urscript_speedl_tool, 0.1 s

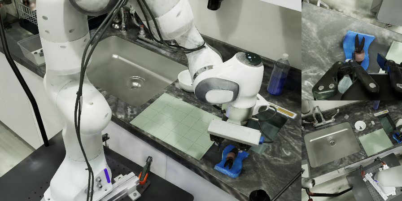R 251 773 697, 0 100 0, -92 0 40, 53. Camera 830, 1 63 78, 100 -1 0

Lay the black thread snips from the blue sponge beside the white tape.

speedl(in_tool([-0.002, 0.003, -0.001, 0.00, 0.00, 0.00]), a=5)
rq_move(104)
